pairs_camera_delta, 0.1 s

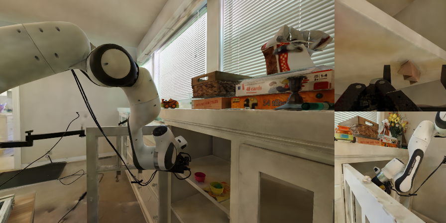R 77 320 799, 32 69 64, -92 7 39, 60. Camera 394, 0 -100 -3

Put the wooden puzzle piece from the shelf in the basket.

position x=+4 y=+1 z=+13 rotation rx=+0.3 ry=-1.2 rz=-0.3 grip=+1
